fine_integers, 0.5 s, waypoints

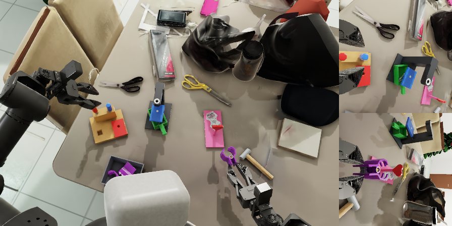R 327 -285 95, 84 34 -42, 37 -93 0, 21. L 528 247 184, 24 -56 -79, -93 -38 -1, 39. Camera 32 -48 1164, 42 2 -91, 7 -100 1
32739,-28464,9451,-24424,-4647,-15639,2105,52812,24736,18422,22209,-14944,7641,3922

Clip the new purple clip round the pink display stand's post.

38856,-26134,5144,-24623,-4484,-15517,0,52833,24743,18440,22214,-14949,7659,4006
